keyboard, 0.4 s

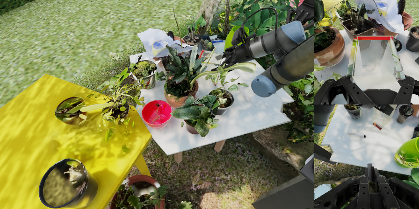R 518 475 697, -46 86 -21, -42 0 91, 15. L 201 551 627, -71 63 31, 39 0 92, 87. Camera 659, -9 79 61, 99 11 0

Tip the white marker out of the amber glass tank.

R> x15 L> d64 r47 s27 k2 q4 l5
